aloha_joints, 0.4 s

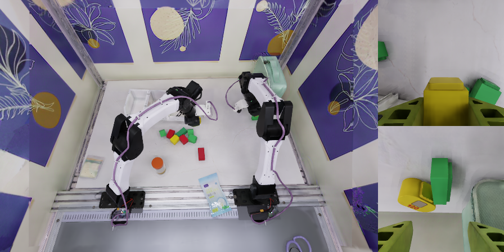R joints 2 127 109 -73 30 -88, 430 -378 90, -1 -50 -87, 100 1 -1, 45. L joints -41 122 110 -58 11 46, 353 -45 122, 13 -35 -93, -99 -5 -11, 29. Camera -112 -8 853, 51 0 -86, -2 -100 -1
[-0.720, 2.130, 1.926, -1.016, 0.187, 0.800, 0.32, 0.039, 2.213, 1.906, -1.279, 0.524, -1.538, 0.48]

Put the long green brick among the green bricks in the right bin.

[-0.566, 1.963, 1.792, -0.961, 0.187, 0.988, 0.20, 0.039, 2.213, 1.906, -1.279, 0.524, -1.538, 0.48]
